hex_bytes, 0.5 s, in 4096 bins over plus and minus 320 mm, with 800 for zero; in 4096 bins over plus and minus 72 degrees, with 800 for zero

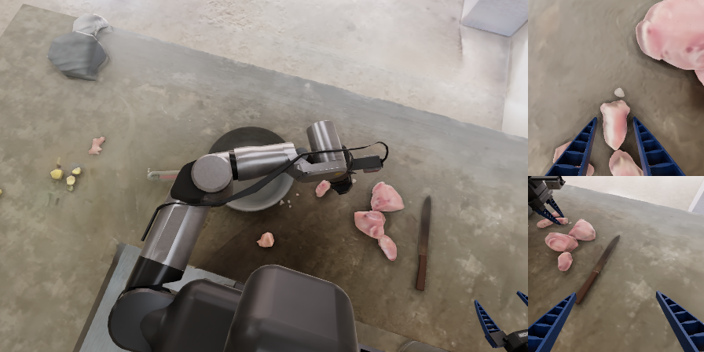R 544 772 -66, -15 60 78, 98 1 19, 101. L 237 912 269, 38 92 6, 15 0 -99, 46. Camera 931, 0 96 29, 100 0 0

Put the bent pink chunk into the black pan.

80080080080080080001D7FD8028068047F9800E37
